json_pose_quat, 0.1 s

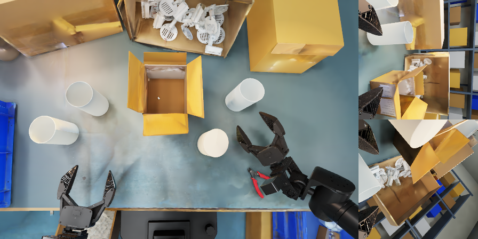R 427 -252 191, 84 54 -3, 35 -49 80, 92. L 278 221 219, 96 -16 -22, -16 -99 2, 92. Camera 308 1 871, 16 -5 -99, 0 -100 5
{"right": {"position": [0.427, -0.252, 0.191], "rotation": [0.121, 0.525, 0.489, 0.686], "gripper": 0.092}, "left": {"position": [0.278, 0.221, 0.219], "rotation": [0.057, 0.777, -0.058, 0.624], "gripper": 0.092}}

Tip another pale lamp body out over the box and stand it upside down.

{"right": {"position": [0.434, -0.263, 0.182], "rotation": [0.007, 0.597, 0.399, 0.696]}}
